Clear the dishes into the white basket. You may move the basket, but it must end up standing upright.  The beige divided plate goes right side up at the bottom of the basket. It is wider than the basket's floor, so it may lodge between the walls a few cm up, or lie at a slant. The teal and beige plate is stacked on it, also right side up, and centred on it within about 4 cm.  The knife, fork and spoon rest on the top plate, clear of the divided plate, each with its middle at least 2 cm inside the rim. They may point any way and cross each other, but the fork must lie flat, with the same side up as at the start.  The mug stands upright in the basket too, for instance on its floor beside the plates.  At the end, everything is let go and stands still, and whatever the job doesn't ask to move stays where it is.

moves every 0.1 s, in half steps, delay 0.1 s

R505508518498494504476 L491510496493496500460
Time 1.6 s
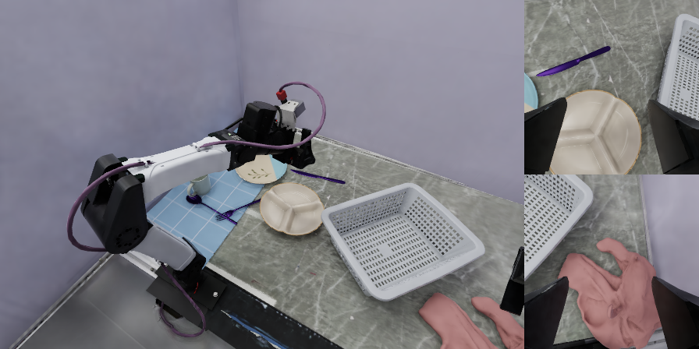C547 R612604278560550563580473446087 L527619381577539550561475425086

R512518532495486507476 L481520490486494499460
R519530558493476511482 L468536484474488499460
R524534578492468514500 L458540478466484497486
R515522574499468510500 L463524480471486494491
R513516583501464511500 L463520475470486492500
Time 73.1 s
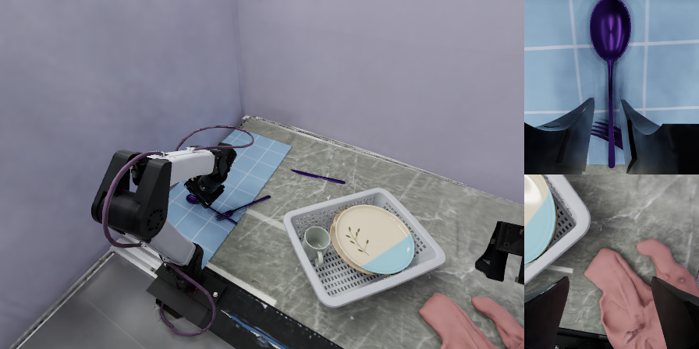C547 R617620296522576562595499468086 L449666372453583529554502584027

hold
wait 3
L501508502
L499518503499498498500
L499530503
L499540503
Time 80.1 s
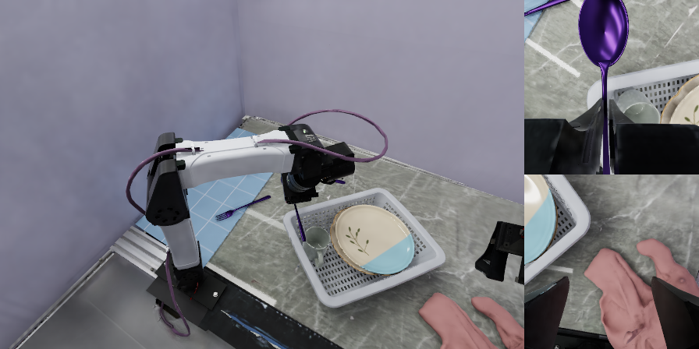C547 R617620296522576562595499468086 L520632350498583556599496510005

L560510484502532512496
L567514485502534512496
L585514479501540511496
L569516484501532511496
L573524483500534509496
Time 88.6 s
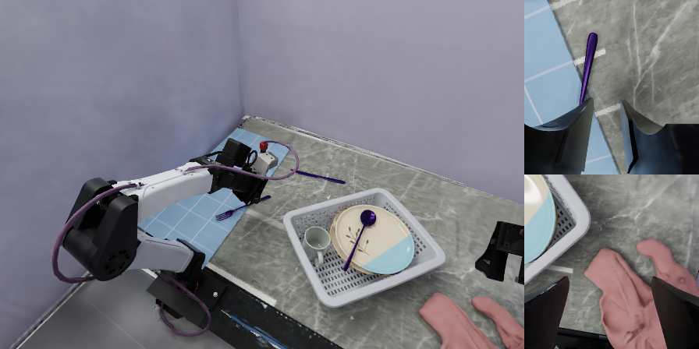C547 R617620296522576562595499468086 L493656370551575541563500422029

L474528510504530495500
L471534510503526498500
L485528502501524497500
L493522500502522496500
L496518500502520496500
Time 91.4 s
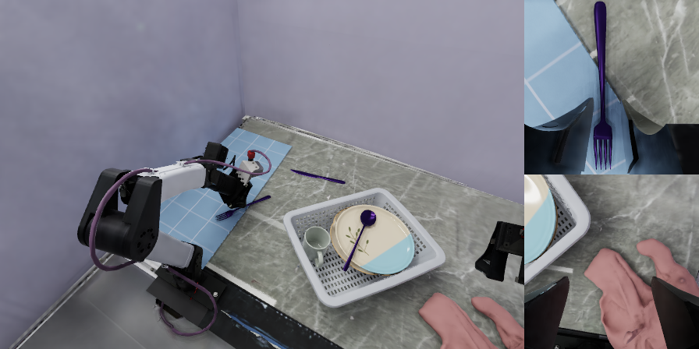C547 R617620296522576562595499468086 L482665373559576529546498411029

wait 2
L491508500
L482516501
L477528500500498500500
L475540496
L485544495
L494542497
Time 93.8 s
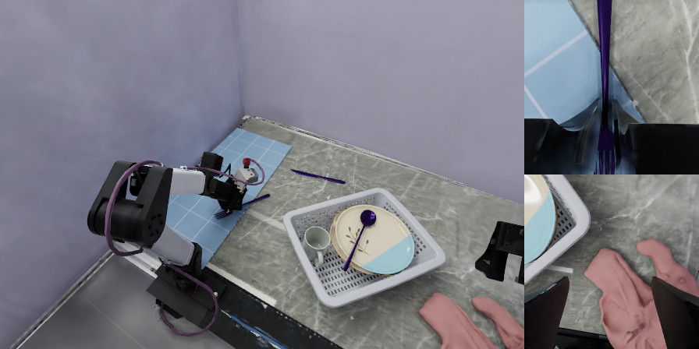C547 R617620296522576562595499468086 L480674374560574531547499412011

L493426495
L495420503
L495444499
L494466494
L494482494
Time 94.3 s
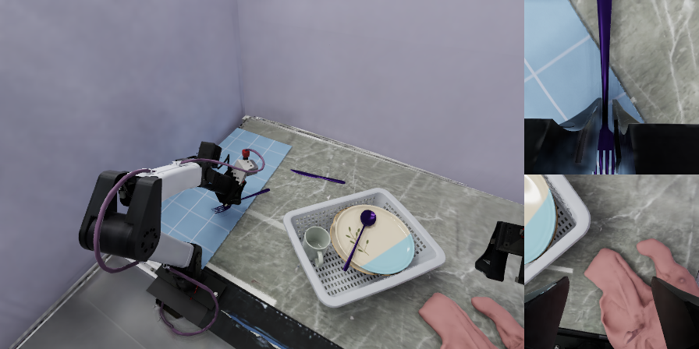C547 R617620296522576562595499468086 L479665373559575530547498412011

L495482499
L496478505
L497478506
L498478508
L500484507
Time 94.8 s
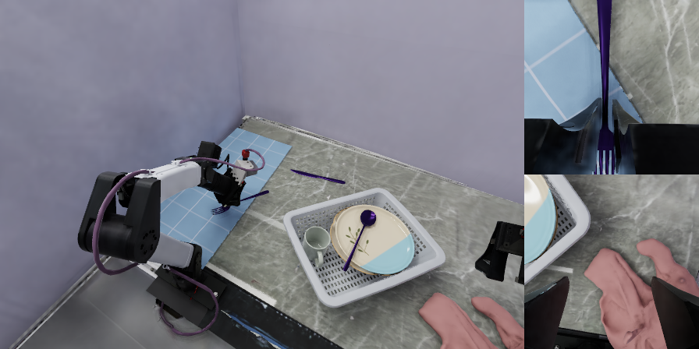C547 R617620296522576562595499468086 L479664372558576529547497412011

L499492503
hold
hold
hold
hold
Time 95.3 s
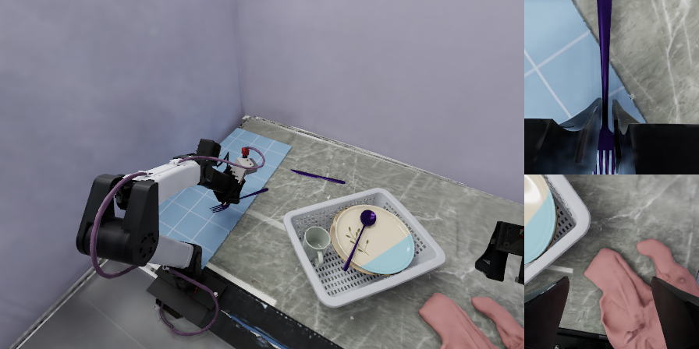C547 R617620296522576562595499468086 L478662373558576530548499412011

hold
L520488495501496497490
L540474486501494497490
L563462478501490497490
L576454475501486497490
L572454477499478498490
L569456479499474498490
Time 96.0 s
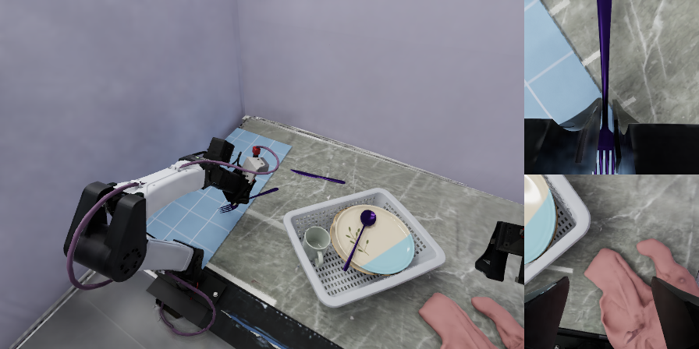C547 R617620296522576562595499468086 L488657369558575531547500411011

L565456481496470498490
L565456481496470498490
L547468489497472499490
L546470488497474499490
L549476486496472500490
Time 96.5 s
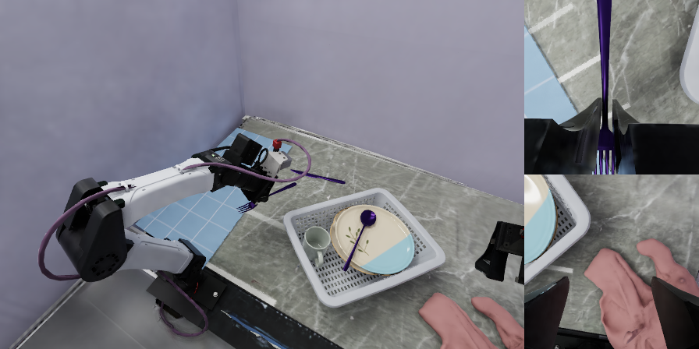C547 R617620296522576562595499468086 L502647364557574537553501415011

L563470480496474500490
L552478486497478502490
L550482487497474502490
L552486486498472504490
L568482477498474501490
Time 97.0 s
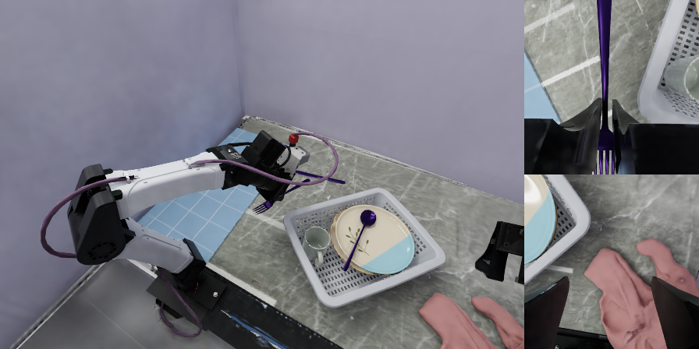C547 R617620296522576562595499468086 L513640359554574540560500420011

L554488485498478501490
L553494488500474500490
L555498487499472503490
L572496477501472502490
L559500482501476502490
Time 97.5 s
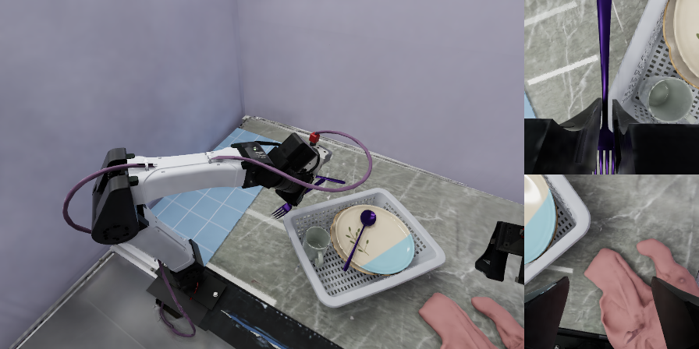C547 R617620296522576562595499468086 L526636353551574544566500425011

L556502484501474502490
L557502486501472502490
L573500479503470501490
L560504480503476501490
L555510483504476502490
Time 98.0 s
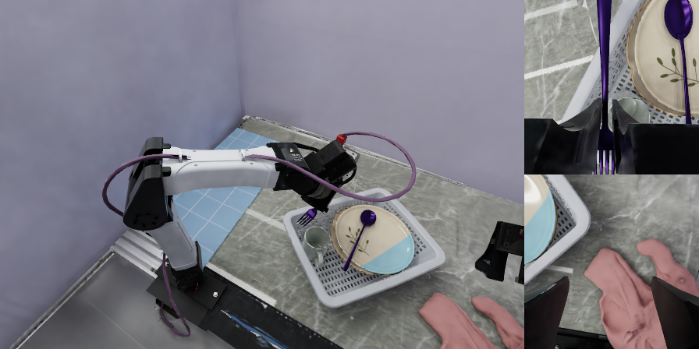C547 R617620296522576562595499468086 L540634347547574548572499431011

L555510483504474502490
L570508478504474502490
L556514482504480502490
L552522482503480505490
L550526483504480507490
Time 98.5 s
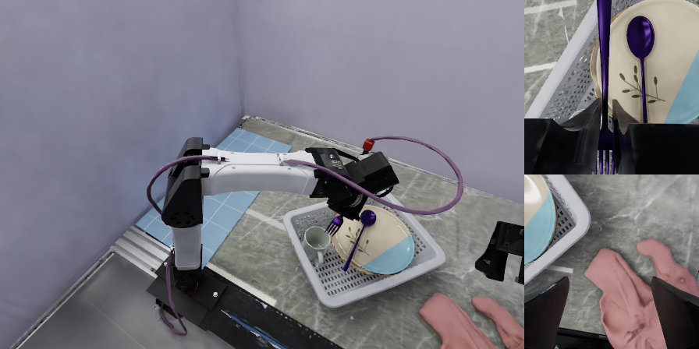C547 R617620296522576562595499468086 L554633342544574551577498437011

L569524476505482504490
L553528479506486506490
L548538479505486509490
L548538484507486508490
L559536482507486505490
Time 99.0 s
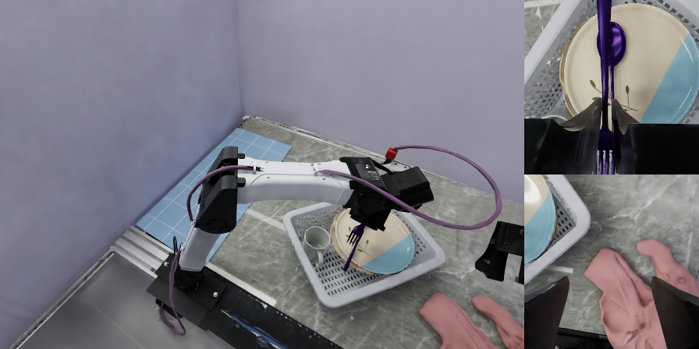C547 R617620296522576562595499468086 L566635336541574553581498441011

L551550480506488506490
L540558482505490509490
L521558493507490508490
L508556502507490505490
L499550505507492505490
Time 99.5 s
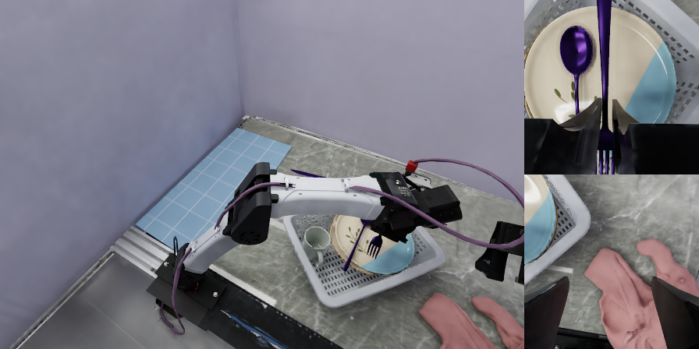C547 R617620296522576562595499468086 L576641332539575554582499443011

L498550508506492503490
L500548507508494502490
L500548507507494500490
L500542507507494500490
L501534506507494500490
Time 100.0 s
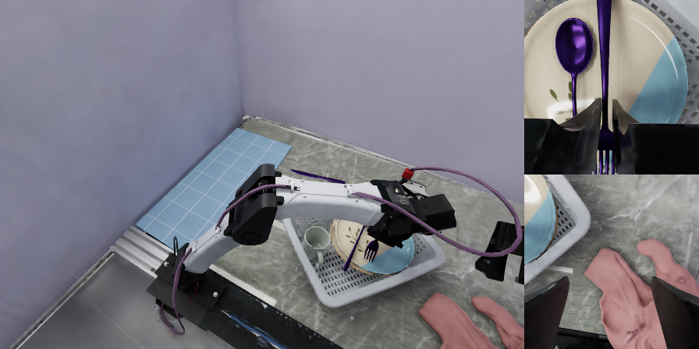C547 R617620296522576562595499468086 L576647332536576554583501444011

L504522507508494498490
L501522506508494498490
L500524507507494500515
L497522506507494500515
L497518506507494500514
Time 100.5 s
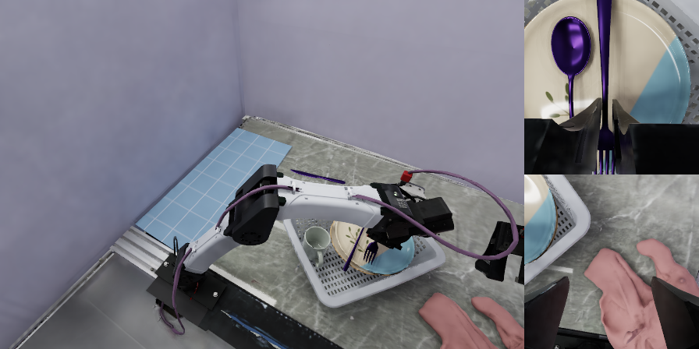C547 R617620296522576562595499468086 L576649332537576554583500444017

L497518506507494500500
L496516505505496501500
L498512501
L500508500
L499494498
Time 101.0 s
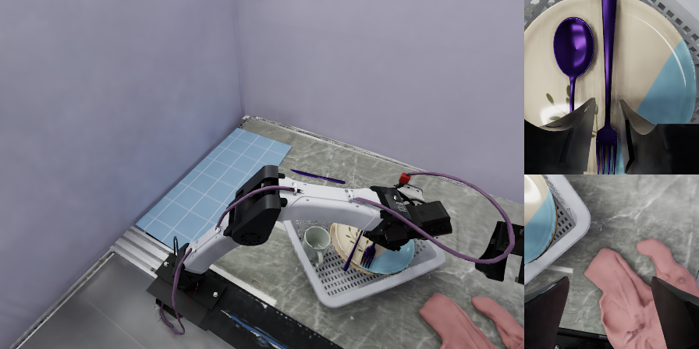C547 R617620296522576562595499468086 L576650333536574557584501445025

L496480498
L496460498
L496438498
L500426500
L494434501
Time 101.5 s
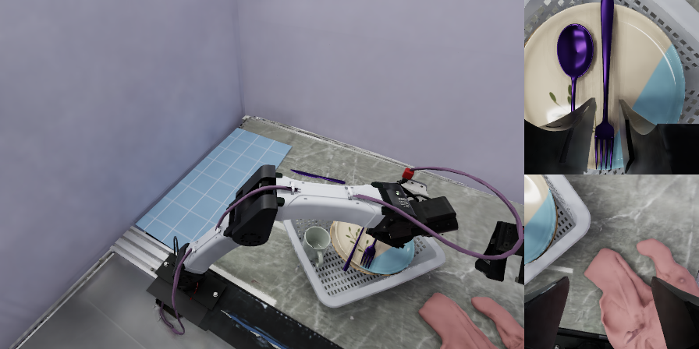C547 R617620296522576562595499468086 L577644333538573557584499446025

L487468501500500512500
L480496502499500514500
L479512500499500514500
L484514500498502513500
L488510500499502510500
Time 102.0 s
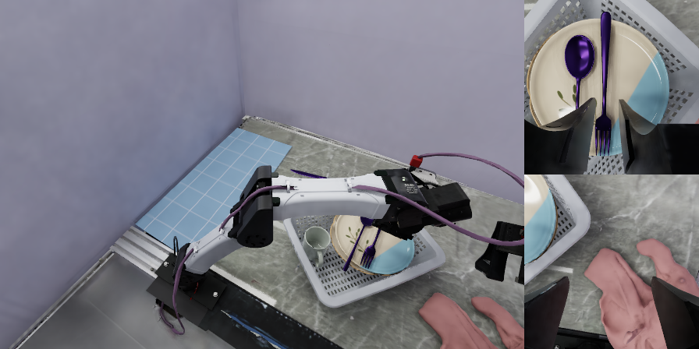C547 R617620296522576562595499468086 L578636333538572558584499446025

L490508499500502507500
L493506500499502505500
hold
hold
hold
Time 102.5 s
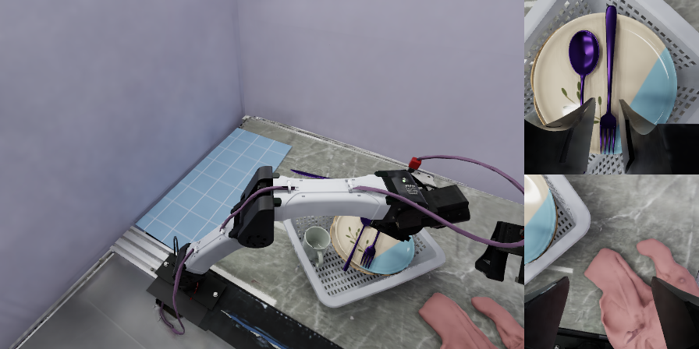C547 R617620296522576562595499468086 L576638333535574558584502446025

hold
L504498500
L504498500
L502498499
hold
hold
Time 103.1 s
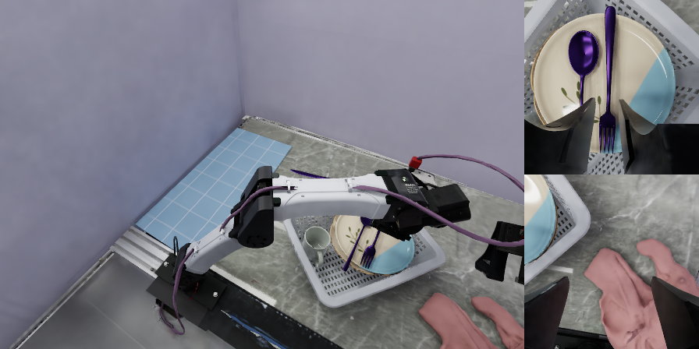C547 R617620296522576562595499468086 L576637333536574558584501446025

hold
hold
hold
L496500521501508502509
L492498542503516501509
L485494566502526499506
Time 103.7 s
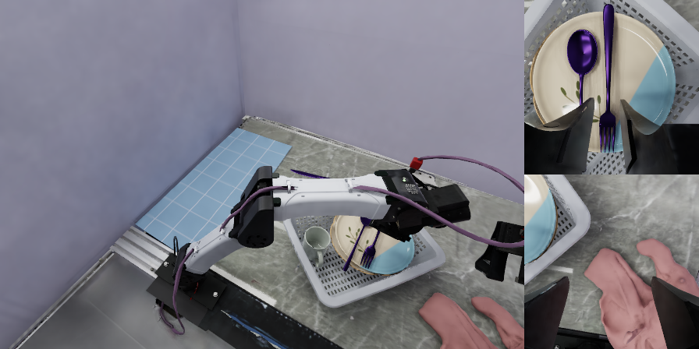C547 R617620296522576562595499468086 L576639333536575556583503444030

L483468588502532492500
L495436584502532483500
L506424579503536477500
L507434572504540479500
L500454569505542485500
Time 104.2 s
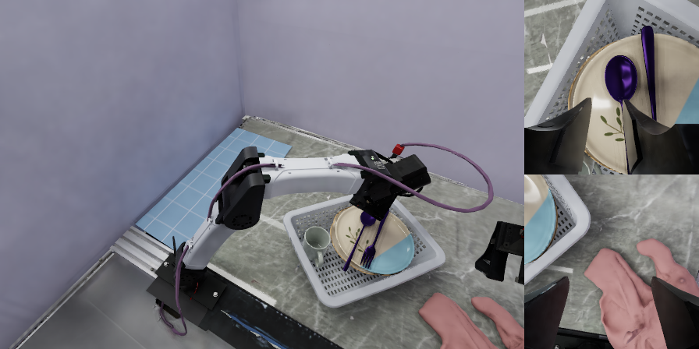C547 R617620296522576562595499468086 L571641350540577550574506433033

L499464570505546488500
L499462579505548485500
L499460570505544485500
L499462570507546484500
L501464566507550484500
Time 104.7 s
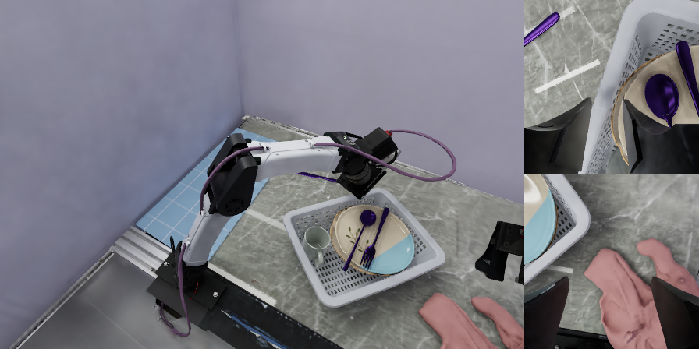C547 R617620296522576562595499468086 L567642368550577539556505418033

L503468554506546483500
L501480555505548485500
L500496557505548485500
L502502547505546488500
L502522552504546491500
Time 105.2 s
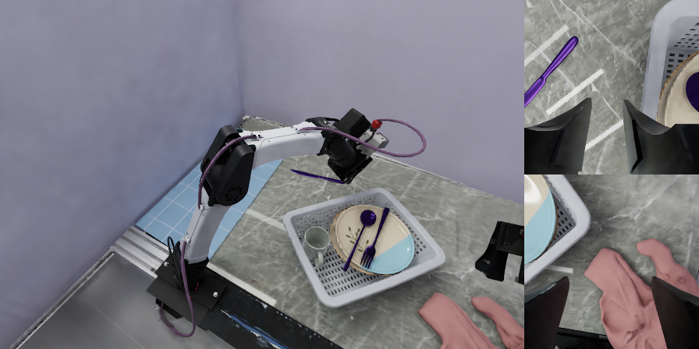C547 R617620296522576562595499468086 L564641379560575528538505408033

L502544552503546494500
L504552548501546495500
L503548554502546492500
L505536557504548486500
L507524556505546485500
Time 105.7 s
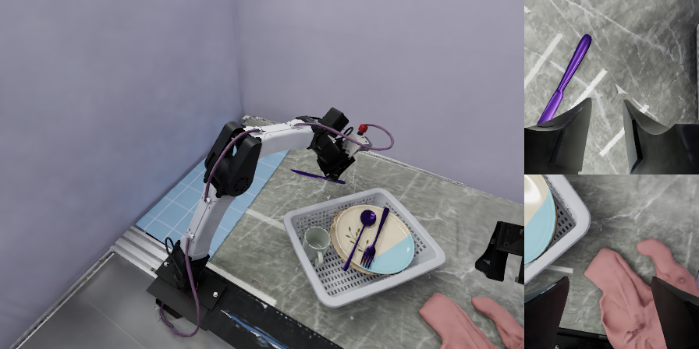C547 R617620296522576562595499468086 L560653391562577514517504402033

L506524552504546486500
L505524541503542489500
L502524529500538491500
L500522516498534492500
L501512506496526493500
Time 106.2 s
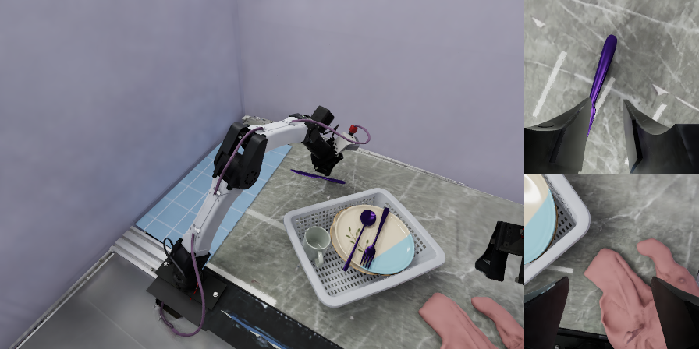C547 R617620296522576562595499468086 L559661403567574503497506400033

L502506503496522493500
L503502501496520493500
L505502501496518493500
L501504502494516494500
L499506503494514494500
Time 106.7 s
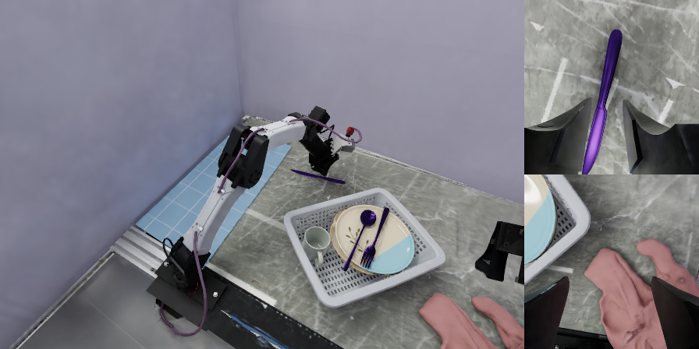C547 R617620296522576562595499468086 L558663406567574497487508401033

L498506501493514495500
L500504500493512495500
L502500496494510494500
L503496489493508495500
L504494486492506493500
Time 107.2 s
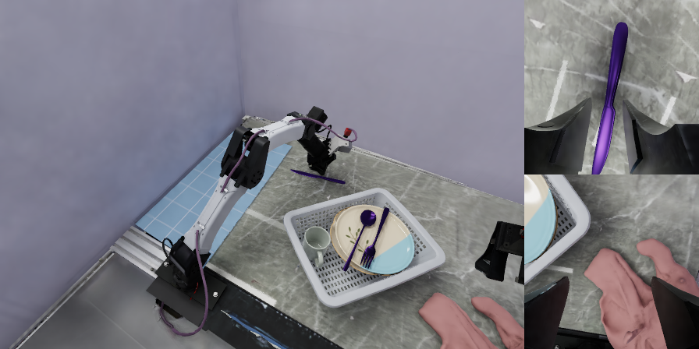C547 R617620296522576562595499468086 L558666408567574494483508402033

L505492488492506493500
L506492490493504492500
L504494491494504494500
L503496494
L502498496
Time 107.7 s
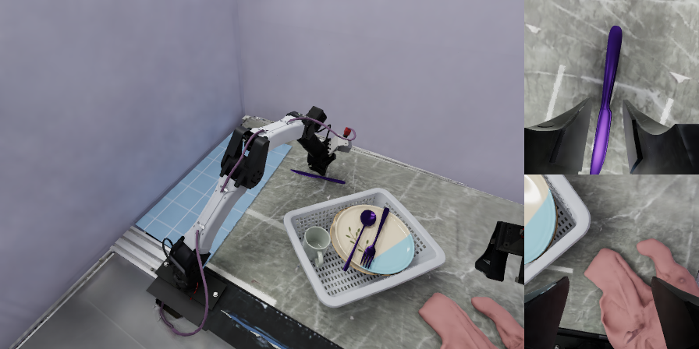C547 R617620296522576562595499468086 L558665407569572490480505402033

hold
hold
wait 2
L502512503
L506522506499502503500
L511538507
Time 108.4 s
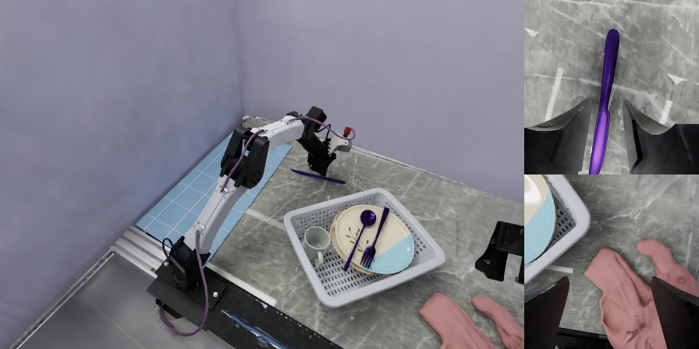C547 R617620296522576562595499468086 L559665407569572489480505402033

L512550509498504501500
L505552501
L507544500
L507528505
L507528505504502495500
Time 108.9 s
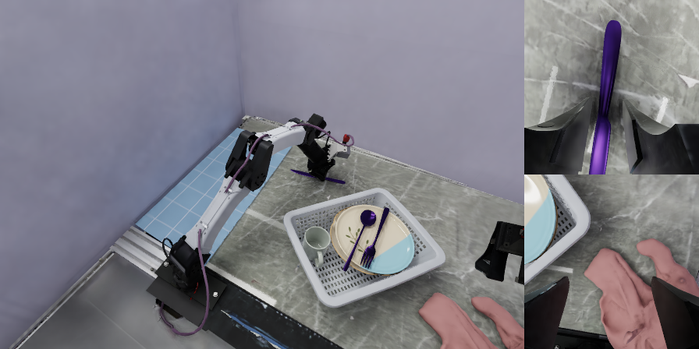C547 R617620296522576562595499468086 L559673407567573487479502402033

L505528501
L503524501
L502522499501500502495
L499524498501500502495
L499524498501500502468
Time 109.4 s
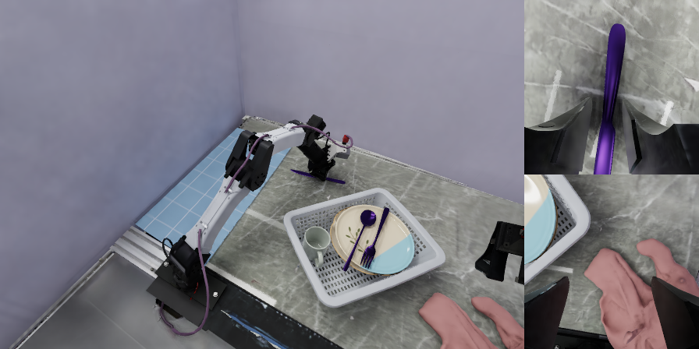C547 R617620296522576562595499468086 L560674408569571487478504403031

L499524498501500502471
L496524500500500504482
L495524499501498506488
L493524500501498506488
L495524499501498506488
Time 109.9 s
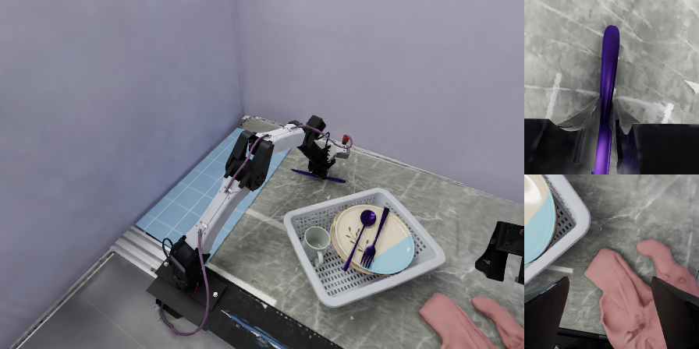C547 R617620296522576562595499468086 L561674408570570487477504403013

L491508500501498506490
L488494500500498509490
L485470497500498509490
L483448494500498509490
L480432493501496506490
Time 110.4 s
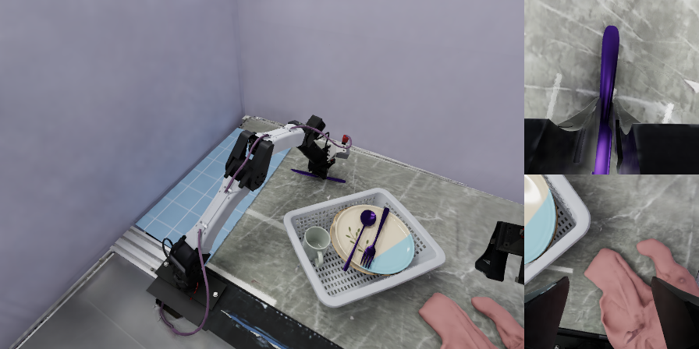C547 R617620296522576562595499468086 L560674408570570486477503403013

L483418494
L489420497505498501490
L492420498506498499490
L497420502508498498490
L501420506511498496490
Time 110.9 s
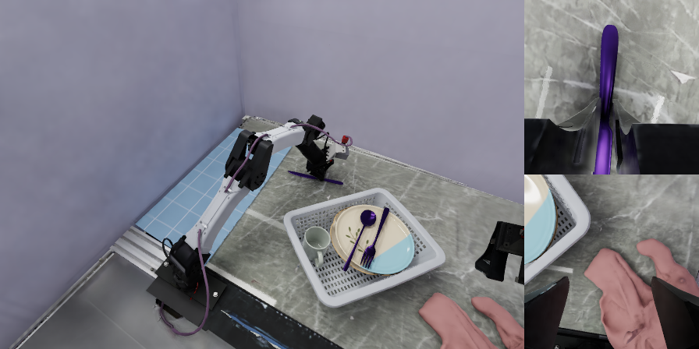C547 R617620296522576562595499468086 L558674405567573484477499403013

L501420506511498496490
L501420506510498494490
L503422510512498493490
L508430509511500491490
L509454508508500493490
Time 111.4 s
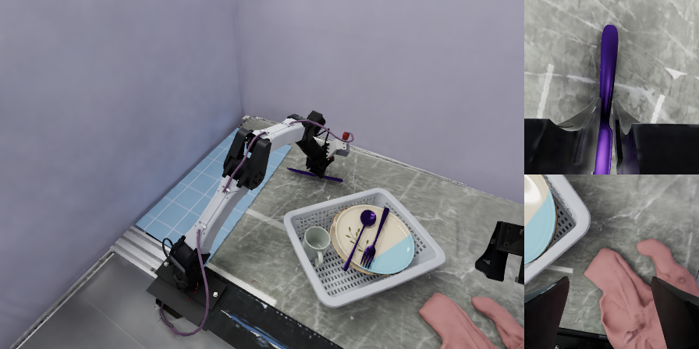C547 R617620296522576562595499468086 L557668406567573486478501402013

L505486504
L499516498
L497528495495500503490
L497528495
L498526497
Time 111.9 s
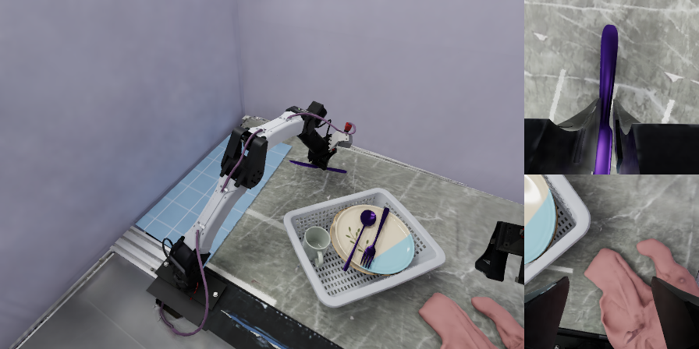C547 R617620296522576562595499468086 L558661407569571489478506403013

L498526497
L502518499
L502516499
L503512501
L504510502
